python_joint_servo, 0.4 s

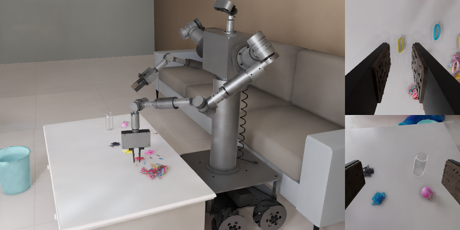R joints 61 -106 -68 -134 32 54 -9, 377 -437 292, 80 1 -60, -2 -100 -4, 78. L joints 28 114 -50 -36 -39 77 45, 504 53 39, 0 0 -100, -99 17 0, 21. Camera 895 1678 897, -32 -88 -34, -94 34 0
right.servo_j([1.070, -1.852, -1.182, -2.333, 0.553, 0.943, -0.160])
right.gripper.move(0.078)
left.servo_j([0.490, 1.996, -0.872, -0.627, -0.684, 1.340, 0.788])
left.gripper.move(0.021)

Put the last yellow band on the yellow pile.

left.servo_j([0.477, 2.014, -0.872, -0.567, -0.691, 1.301, 0.814])
